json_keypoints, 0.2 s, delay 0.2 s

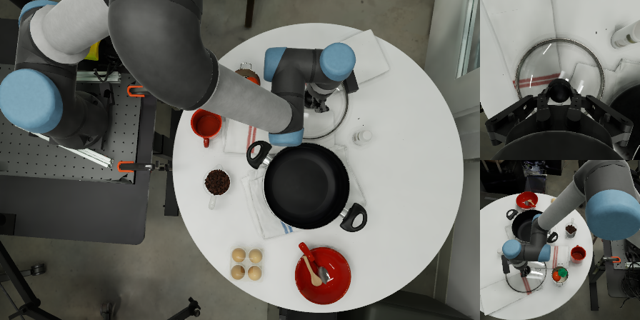R 623 162 60, 2 0 -100, 35 -94 1, 42. Camera 438 -129 1058, -1 8 -100, 99 10 0
{"arm": {"points": [620.6, 162.0, 180.2, 611.7, 191.2, 60.1, 633.6, 132.7, 60.5]}}

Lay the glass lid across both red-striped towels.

{"arm": {"points": [618.7, 161.8, 185.3, 603.2, 202.9, 65.2, 634.1, 120.1, 65.4]}}
